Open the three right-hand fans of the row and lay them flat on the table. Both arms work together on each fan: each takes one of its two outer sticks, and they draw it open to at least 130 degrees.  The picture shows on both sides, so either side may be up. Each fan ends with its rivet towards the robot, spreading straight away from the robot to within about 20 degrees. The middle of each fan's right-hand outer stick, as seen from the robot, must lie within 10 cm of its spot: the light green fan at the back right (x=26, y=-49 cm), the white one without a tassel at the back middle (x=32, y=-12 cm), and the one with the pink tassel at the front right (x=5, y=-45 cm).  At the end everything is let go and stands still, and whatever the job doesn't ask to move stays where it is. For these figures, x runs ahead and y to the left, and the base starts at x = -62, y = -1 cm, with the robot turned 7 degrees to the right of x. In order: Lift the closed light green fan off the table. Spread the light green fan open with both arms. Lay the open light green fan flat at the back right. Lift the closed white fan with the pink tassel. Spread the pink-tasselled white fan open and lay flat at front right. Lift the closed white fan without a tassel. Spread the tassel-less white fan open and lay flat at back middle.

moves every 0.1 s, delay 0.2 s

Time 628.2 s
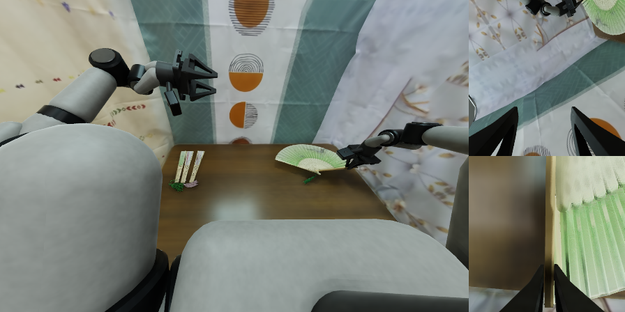C545 R633619348493600499485500599009e619528270 L492530350598518509480589540049e419542279

R491516533499489502491
R487514522499491502491e489528523
R487516514498494502491e489524519
R492516512498494501491
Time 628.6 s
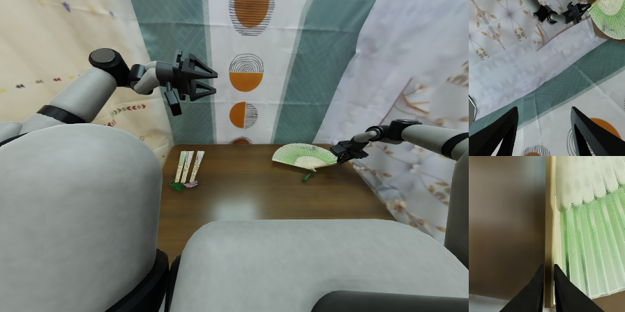C545 R632622357492600498475500597009e615537280 L492530350598518509480589540049e419542279

R494515511498496501491
R491516505498497501491
R494511502
R497506501
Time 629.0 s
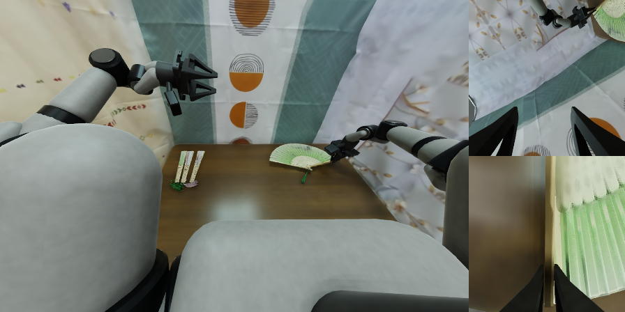C545 R629628363491600496469501595009e611545287 L492530350598518509480589540049e419542279

R499502500500500500515
R500501499500500500515
R500501499499500500514
R500501499
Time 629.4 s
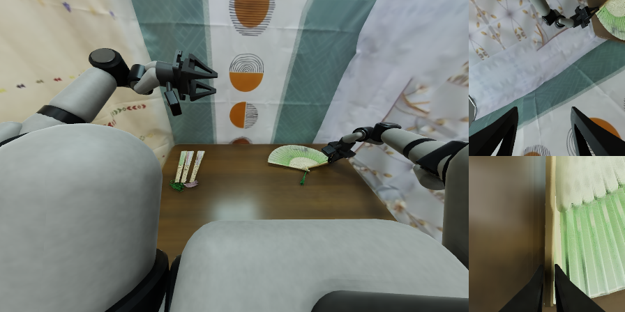C545 R629629363491600496468501595021e609546288 L492530350598518509480589540049e419542279

R499501498
R499502498
R500501498
R500493499
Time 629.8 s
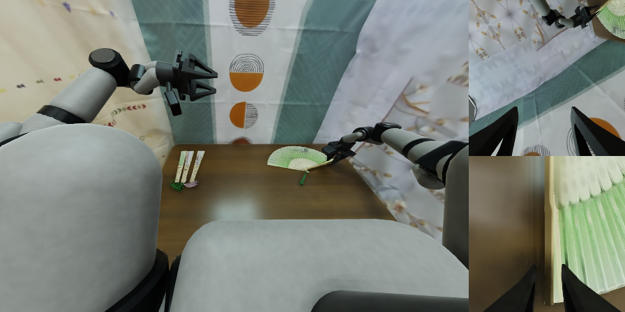C545 R629629363491599495469502595023e609546288 L492530350598518509480589540049e419542279

R499486499
R492478497
R486470499
R475467496502498502500
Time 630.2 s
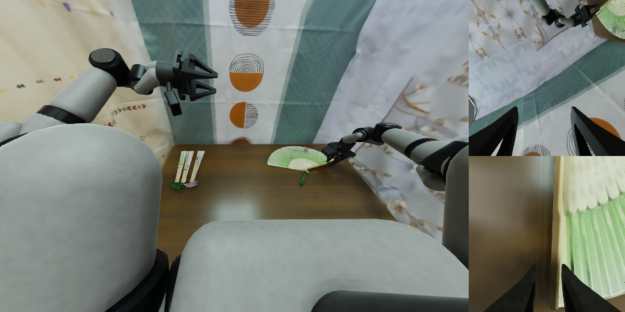C545 R627627361491599493468503595023e611543286 L492530350598518509480589540049e419542279

R470467493503496504500
R466468491504493506500
R466469491505492508500
R465469491505491509500
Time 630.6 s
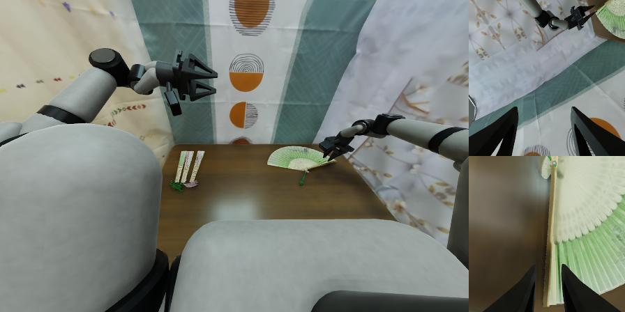C545 R615617359486599495463500593023e615535280 L492530350598518509480589540049e419542279

R464470490504489510500
R466473492504491508500
R471477493503493506500
R485487495501497504500
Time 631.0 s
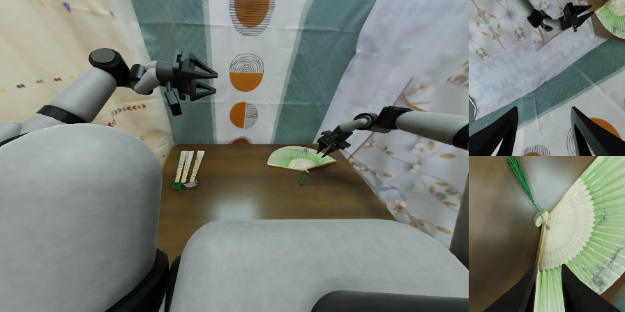C545 R599605355473596498450488586023e617528274 L492530350598518509480589540049e419542279

R496494499
hold
hold
hold
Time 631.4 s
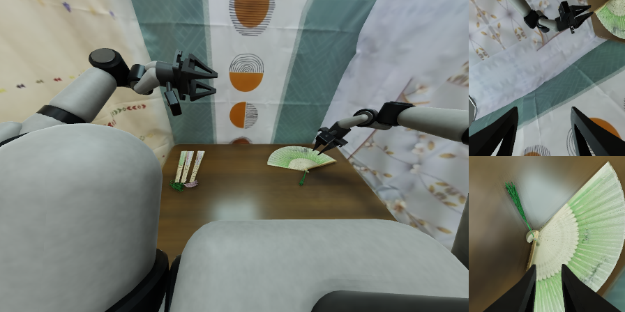C545 R594602354470595498448485584023e618526272 L492530350598518509480589540049e419542279

hold
L500501502e501498501
L502507506498499502500e502497502
L503516511496497504500e503495504
L504523517494496506500e505493506
L505533522493494509500e507492509
L505542523492494512500e508490510
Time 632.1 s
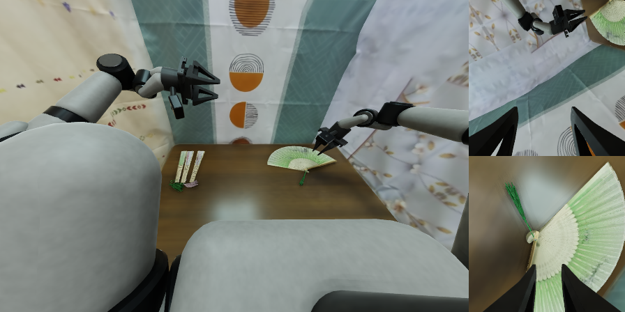C545 R594602354470595498448485584023e618526272 L493535352597522508476591535049e420542280

L504549521491494515500e509488510
L500557519491493518500e510486510
L495562516491493521500e511485509
L488567511491494524500e512484510
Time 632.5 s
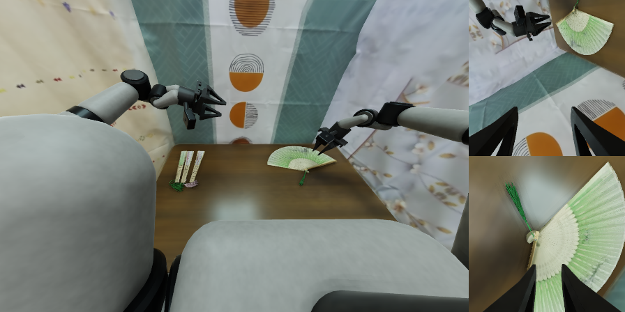C545 R594602354470595498448485584023e618526272 L495556359591540511458589519049e423538283

L479569506492494526500e513482509
L470567501493495528500e513482507
L458562499494496530500e513482507
L449555497495496531500e513482506
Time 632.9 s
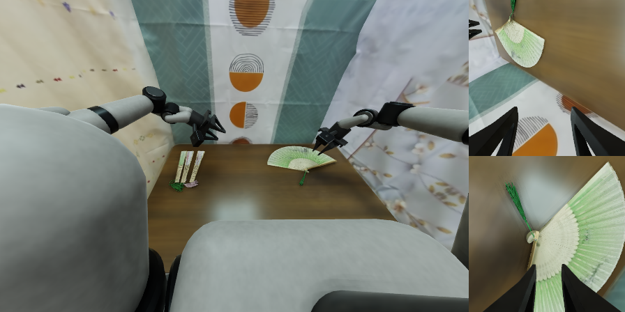C545 R594602354470595498448485584023e618526272 L489587360571570508430571503049e427533286

L443546495497497530500e512482504
L438535495498498529500e511483502
L437523497499498527500e510484502
L441514498500499524500e509485501
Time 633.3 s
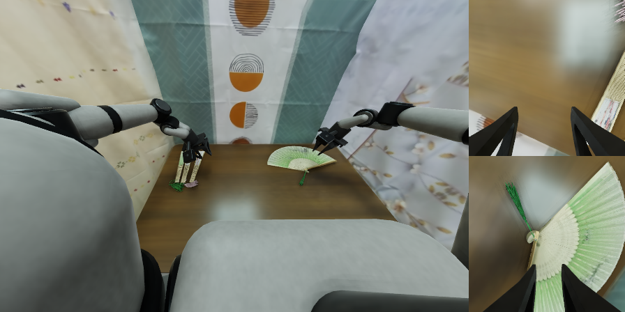C545 R594602354470595498448485584023e618526272 L468611356536593501407536494049e432527288

L450507500501499520500e507488501
L461501502501499516500e505490500
L476497504501500510500e504493500
L490496505502501504500e502496500
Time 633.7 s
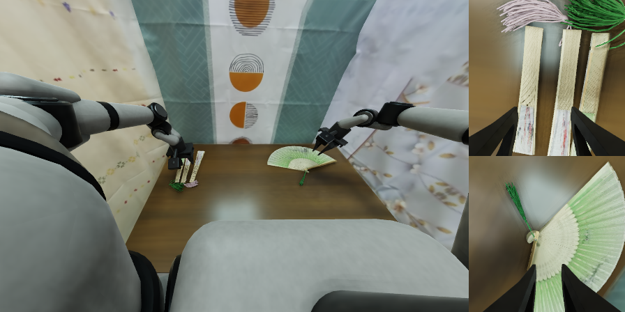C545 R594602354470595498448485584023e618526272 L447619352507600499401506492049e435523289

L497497503
L499497503
L500496503
L500496504
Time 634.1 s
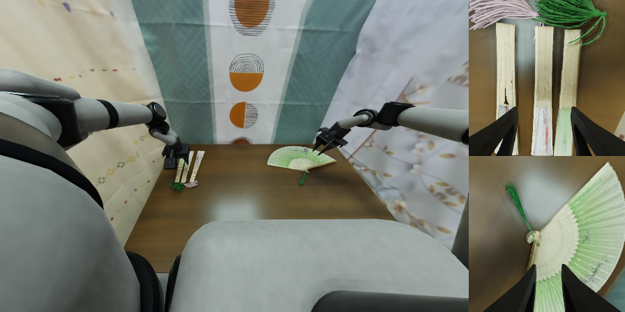C545 R594602354470595498448485584023e618526272 L442619352500600499400500492049e435522289

L501496504
L500498503
L500498502
hold
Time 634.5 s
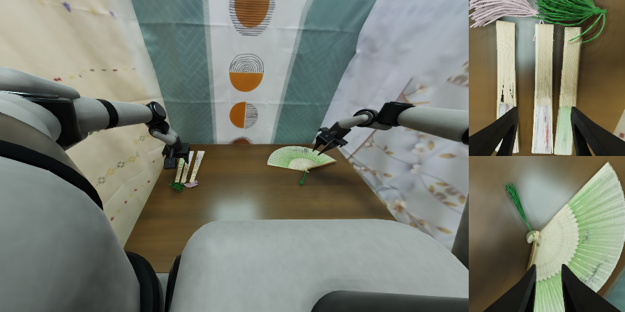C545 R594602354470595498448485584023e618526272 L442618353500600500400500492049e435522289

hold
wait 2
L500507504500500500486
L501514508500501500486
L503518508499501500492
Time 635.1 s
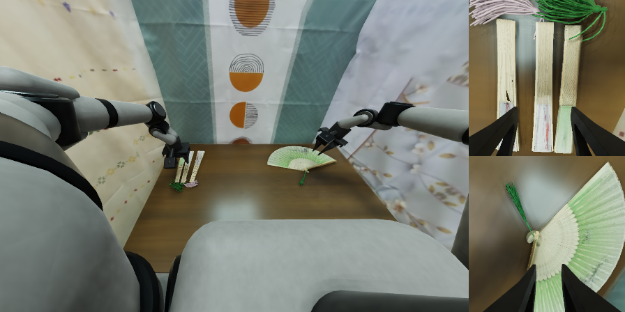C545 R594602354470595498448485584023e618526272 L442618354500600500400500492047e436522289

L505518504
L504514502
L502511500499501500500
L501509499
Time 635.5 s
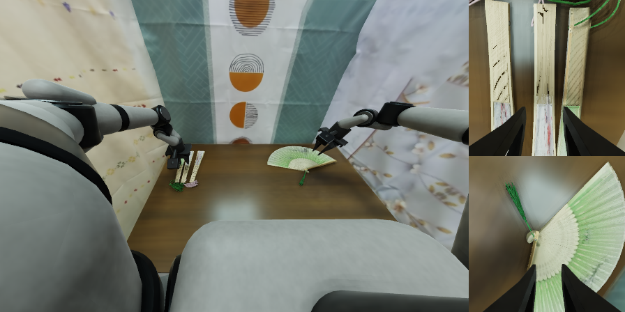C545 R594602354470595498448485584023e618526272 L442623357500600501400500493034e438526293

L501508499
L501507499
L500507499
L500507499
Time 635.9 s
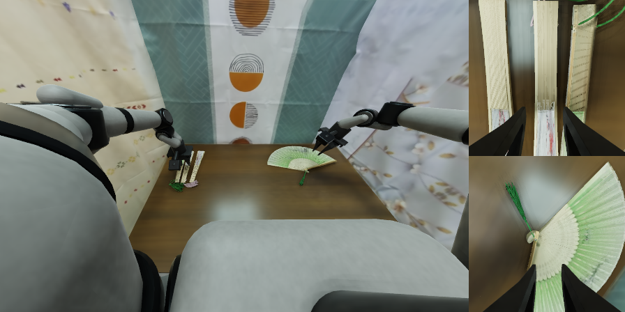C545 R594602354470595498448485584023e618526272 L443626357499600500400499495034e439528294

L500507500
L501505499
L501503499
L501502499
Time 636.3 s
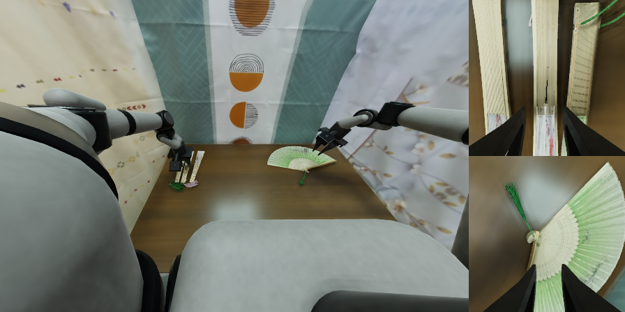C545 R594602354470595498448485584023e618526272 L443628357499600500400499494034e439529294

L501502499
L501502499
L500502499
hold
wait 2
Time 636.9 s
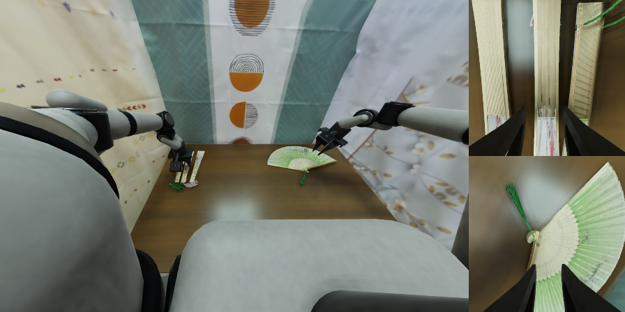C545 R594602354470595498448485584023e618525272 L443628357499600500400499494034e439530294

hold
R490499497 L500501499
R480499494 L500503499
R473498494 L500506500
R473497496 L500508500
R475497495 L501506500
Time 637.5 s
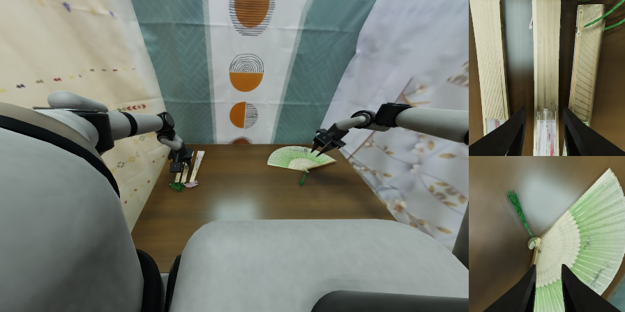C545 R589602352470595497448486584023e618524271 L443630357499600500400499494034e439531295

R475498494 L500505500
R474498494 L500502501
R474498495
R484498497 L500499501501500500466
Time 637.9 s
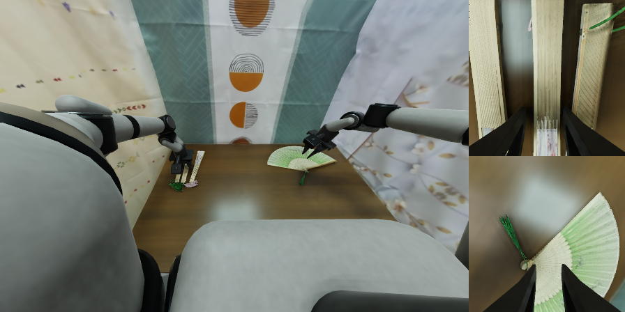C545 R580602350470595497448486584023e618523270 L443632357500600500400500494034e439532295

R494498500 L500499501501500500466
R499498501 L500499500500500500474
L501499500500500500475
L500499499500500500475
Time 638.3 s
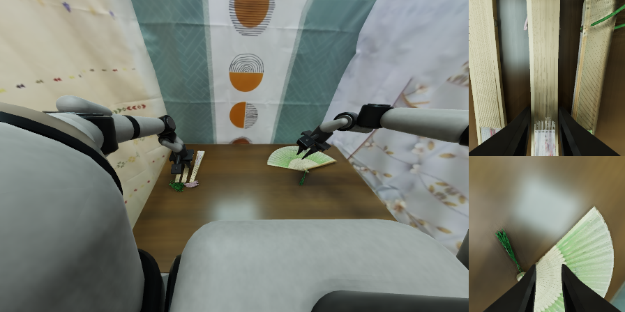C545 R575602348470595498447486584023e618522270 L443632357499600500400500494027e439532295

R491494499501499501500 L499491499
R481487496502496503500 L501483500
R472482494503492506500 L504471499
R472481493504491508500 L507463497
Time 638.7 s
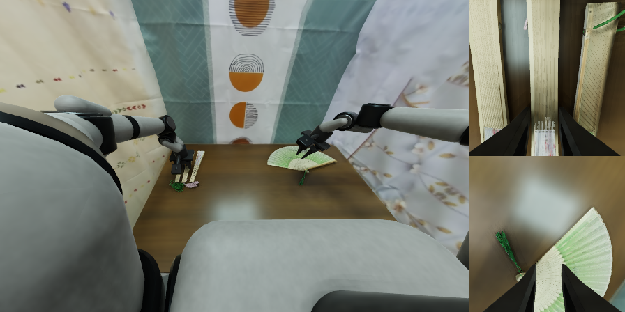C545 R572600348469595498446484583023e618522270 L444630357501600500400501494027e439530294

R474482493504491509500 L509462496500500500490
R475482494504490509500 L515468493498500496490
R475481494504490509500 L521474489496499493490
R473480495504490509500 L526477486495499492490
